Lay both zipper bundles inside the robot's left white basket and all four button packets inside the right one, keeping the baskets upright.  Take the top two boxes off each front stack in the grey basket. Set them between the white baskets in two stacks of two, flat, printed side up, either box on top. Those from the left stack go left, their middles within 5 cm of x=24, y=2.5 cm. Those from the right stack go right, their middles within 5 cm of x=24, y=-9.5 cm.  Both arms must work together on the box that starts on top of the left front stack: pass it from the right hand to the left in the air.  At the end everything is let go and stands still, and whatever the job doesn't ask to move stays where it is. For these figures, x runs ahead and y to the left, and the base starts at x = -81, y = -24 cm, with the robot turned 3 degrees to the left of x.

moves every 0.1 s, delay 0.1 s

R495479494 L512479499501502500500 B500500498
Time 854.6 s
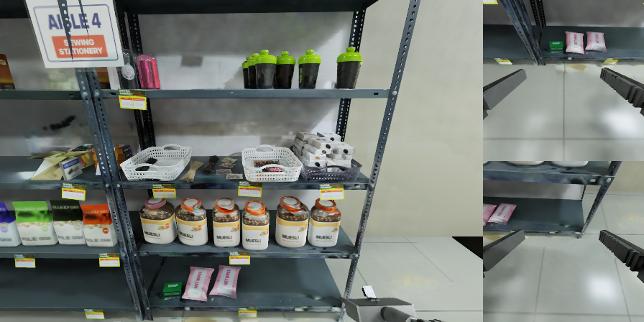C520 R601678386501565576600498500092e603639257 L407694371502567574600497499092e399642242 E500519

R489458485501500501500 L525458498502505500500
R487453483 L529454497503506499500
R487454483501500501500 L528454497502506499500
R487453484 L528454497502506500500
R488454484501500501500 L529453498503505500500
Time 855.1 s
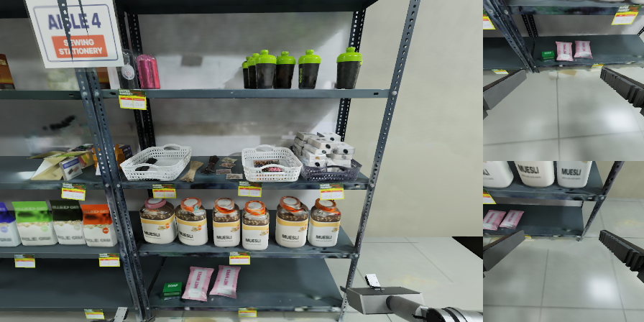C520 R595656379501564577600498500092e601639258 L419672369509564576600496491092e400642243 E500519

R487453484 L528453497503505500500
R487453484501499500500 L528453497503506500500
R487452484502499500500 L528453498502506500500
R487453484 L528452498502505500500
R487452485502500501500 L529451498503505499500
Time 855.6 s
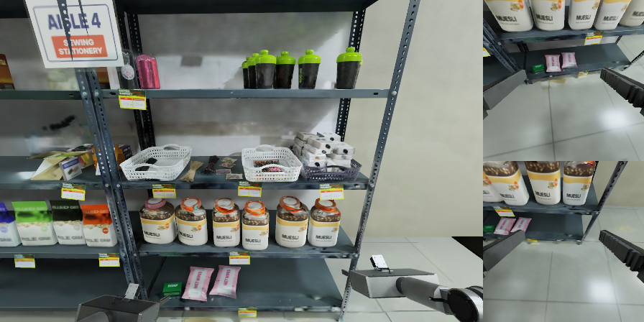C520 R589629371501562579600498501092e598636269 L434646367517560578598496481092e406642253 E500519

R487452485 L529452498503506499500
R487452484501500501500 L528451498503506500500
R487451484 L528451497503506500500
R486452485502499501500 L528451497503506500500
R485452485 L528451498503505500500
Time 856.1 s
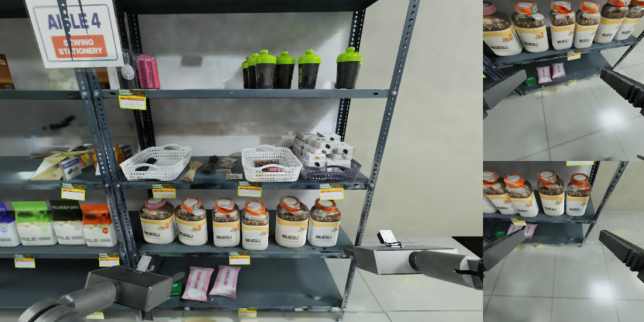C520 R582602363500560580600499500092e592622291 L449620366526556578596496471092e416636271 E500519

R483453485500497500500 L528451498503505500500
R480453486500495500500 L528451497503506500500
R477455487500493500500 L528451497503506500500
R475456488499491499500 L529451497503506500500
R472457488498490499500e419454492 L529450497504506499500
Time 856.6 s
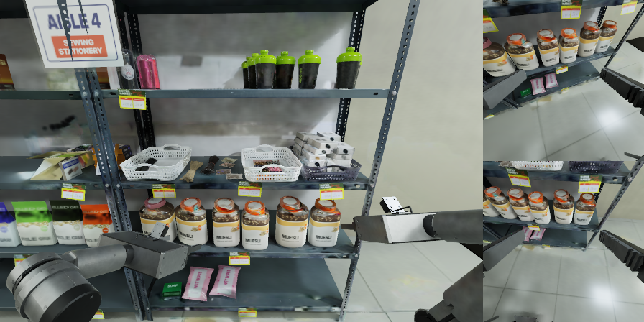C520 R572577356493559581600499509092e583597309 L463594365534552578592498462092e429622290 E500519

R468461490501489500500e394459470 L528450496503506500500
R477479489495492502500e433466476 L516471497501503500500
R476481492497492502500 L516470498502503500500
R485480495496493500500 L512479498
R480478494498492500500 L516471498502503500500
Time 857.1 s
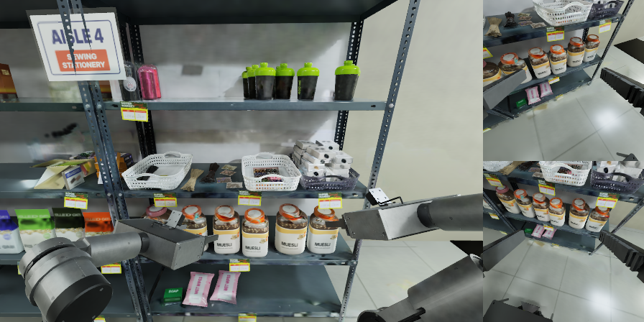C519 R560571353479560577596498527092e556588305 L475585363539548578590498456092e436616292 E500519

R485480495496494499500 L512479498
R480478494498491500500 L516470498502503500500
R485480495496493499500 L512479497
R480479494498492500500 L516470497502504500500
R485481495496493499500 L512479498501503501500
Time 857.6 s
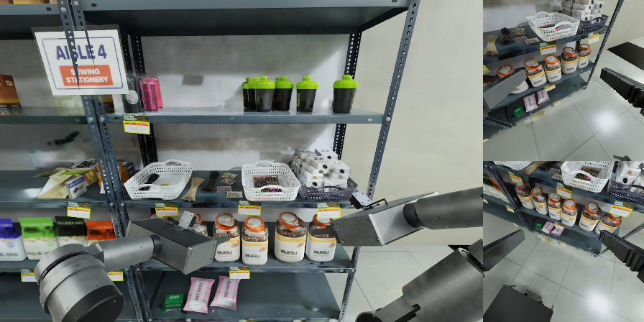C521 R547577347470564571592499540092e552593301 L479589358544546578587499451092e433622287 E500519

R496492497496498499500e506486503 L504491499
R501497498
R500500499
hold
hold
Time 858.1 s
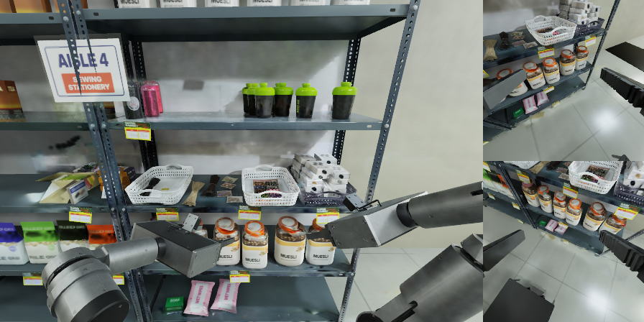C519 R546575351468566568590499544092e554589306 L483587362544545577587500450092e435619290 E500519

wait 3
B505502500
B509504500
B513506500
B516508500
B516508500
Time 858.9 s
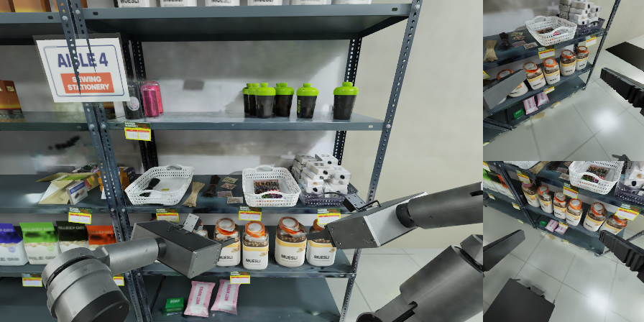C519 R545582346468566568590499543092e553596301 L482593359545545577586500449092e434625287 E500519

B516508500
B516508499
B516508499
B516508500
B516508500
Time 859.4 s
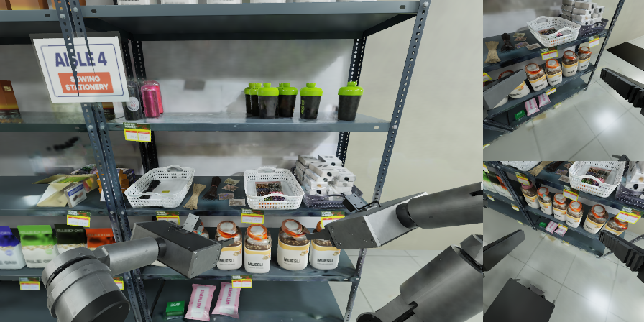C520 R546578350468566567590499544092e554592305 L483590362545545577587500450092e435621290 E500519

B516508500
B516508500
B516508500
B516508499
B517508499
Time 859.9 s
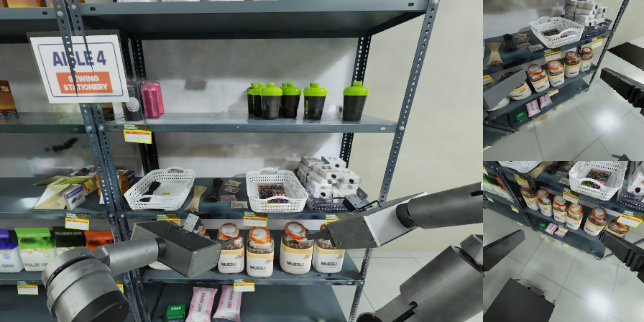C519 R547577349469566568591499542092e555591304 L484589362546545577586500449092e435621290 E500519

B517508500
B517508500
B516508499
B516508499
B516508500
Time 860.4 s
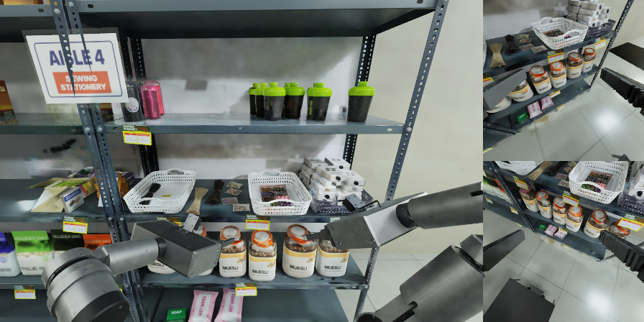C520 R546578351468566567590499544092e555592306 L483590363545545577587500450092e435622291 E500519

B516508500
B516508500
B516508500
B516508500
B516508499
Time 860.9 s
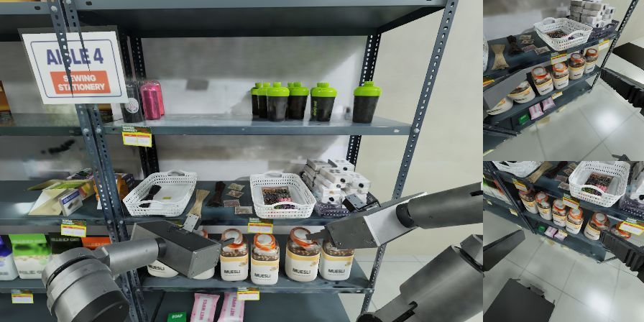C519 R551575346468566568590499543092e559589301 L488587359545545577586500450092e440619287 E500519

B516508499
B516508499
B516508500
B516508500
B516508500
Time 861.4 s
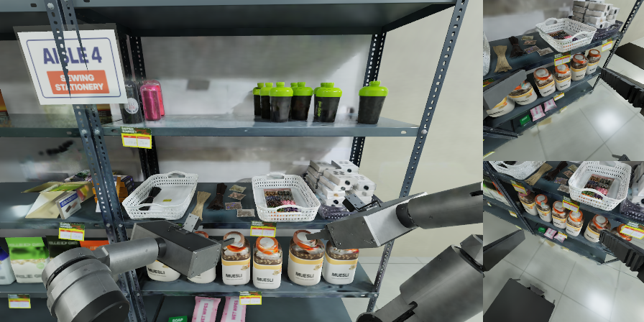C519 R548575349468566568590499543092e555589303 L485587361545545577586500449092e436619289 E500519

B516508499
B516508499
B516508500
B516508500
B516508500
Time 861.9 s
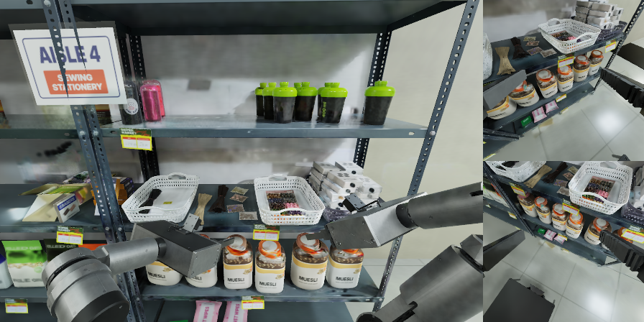C519 R546579350468566568590499543092e554593305 L483591362545545577586500449092e434623291 E500519

B516508499
B516508499
B516509500
B516509500
B516508499
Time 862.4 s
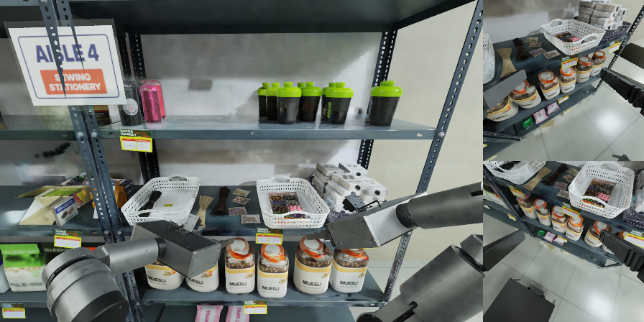C519 R546573348467566567589499545092e555587303 L483584359544545578587500451092e436616287 E500519

B516508499
B516508500
B516508500
B517508500
B517508499
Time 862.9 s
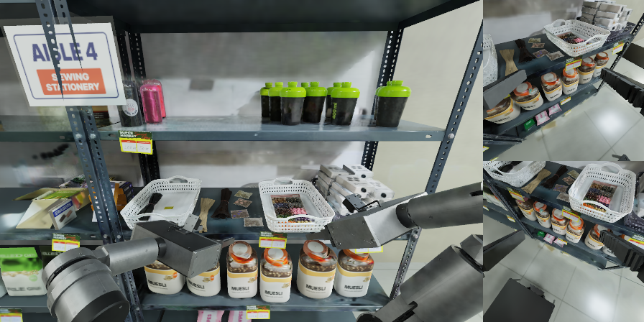C519 R544578344468566568590499543092e551592299 L481590356545545577586500449092e432622285 E500519

B516508499
B516508499
B516508500
B516508500
B516508500
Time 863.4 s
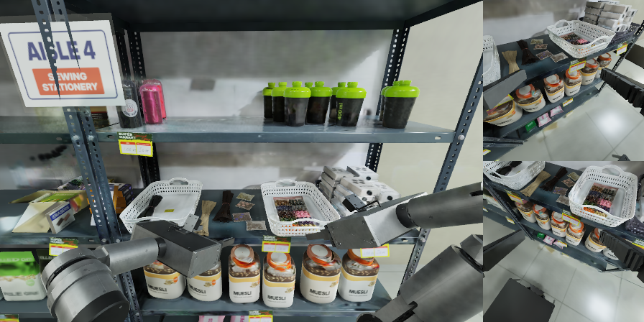C519 R547574348469566568591499542092e554588303 L484586361546545576586500448092e434618290 E500519

B516508500
B516508500
B516508499
B516508499
B516508500
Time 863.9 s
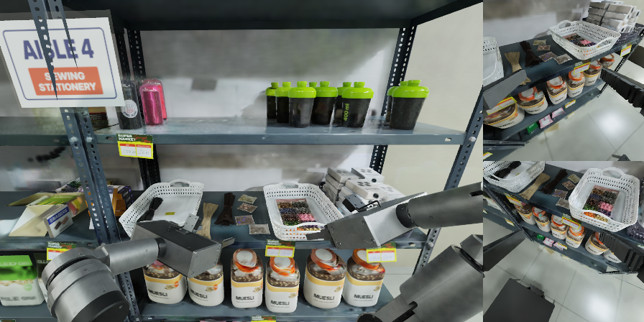C519 R546575347469566568591499542092e553589301 L483587360546545576586500448092e434619289 E500519

B516508500
B516508499
B516508499
B516508500
B516508500
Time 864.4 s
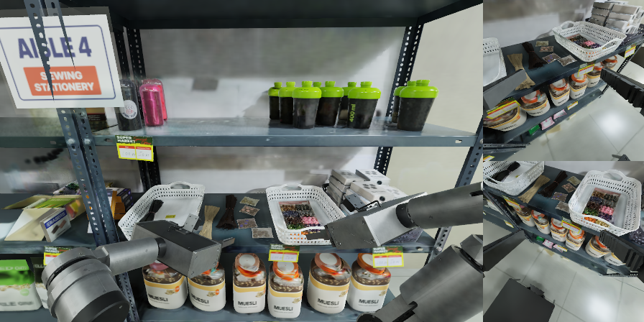C520 R546575354468566568590499543092e554589309 L483587366545545577586500449092e435619294 E500519

B516508500
B516508499
B516508499
B516508500
B517508500
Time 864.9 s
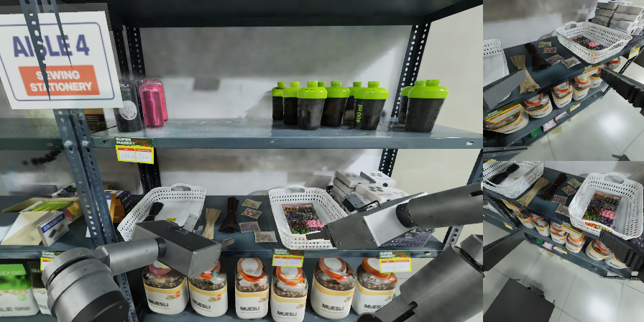C519 R548576348468566568590499543092e556590303 L485588360545545577586500449092e437620288 E500519

B517508500
B517508500
B516508499
B516508499
B516508499
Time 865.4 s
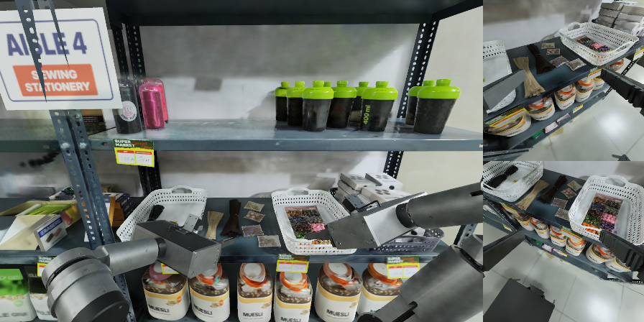C520 R546576351467566567589499545092e554589306 L482587362544545578587500451092e436619289 E500519

B516508500
B516509500
B516509500
B516508499
B516508499
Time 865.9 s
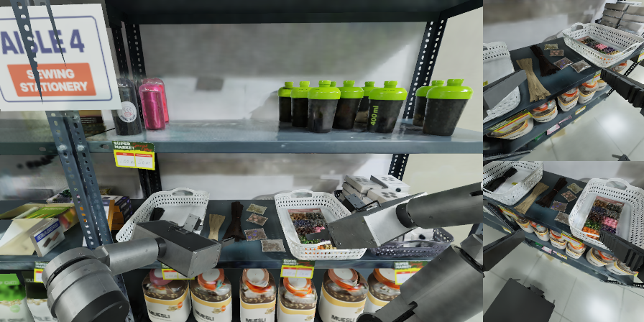C520 R545578348468566568590499543092e552592303 L482589361546545577586500449092e433621289 E500519

B516508500
B516508500
B516508500
B516508499
B516508499
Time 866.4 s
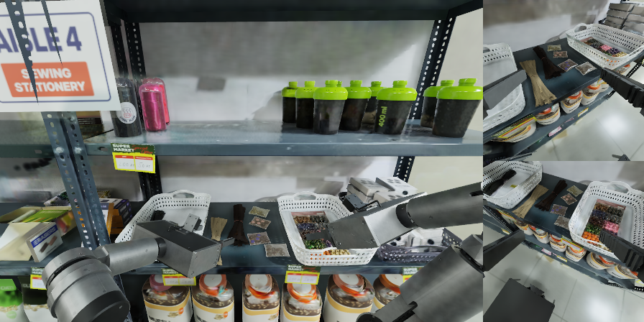C519 R548575349468566568590499543092e555589304 L484586361545545577586500450092e436618289 E500519

B516508500
B516508500
B516508499
B516508499
B516508500
